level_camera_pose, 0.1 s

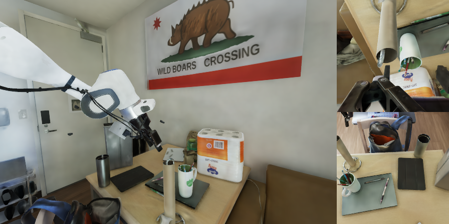R -59 211 558, 39 88 27, -58 1 81, 70. Camera 568, 0 11 99, 100 2 0
R485553390539588527442501581070

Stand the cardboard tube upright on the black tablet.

R492554388538587530440499580070
